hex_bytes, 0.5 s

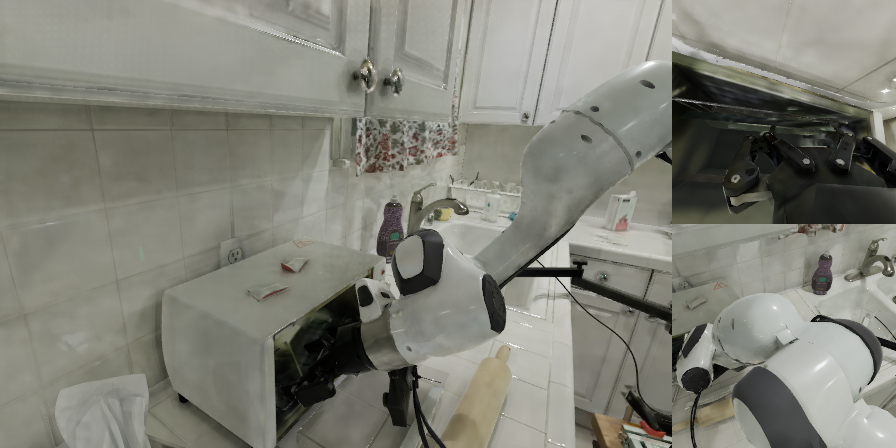R -52 404 483, -74 58 34, -30 16 -94, 88. Camera 471, 1 29 96, 100 -4 0

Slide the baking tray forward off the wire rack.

7BF87B82F8187DE817000
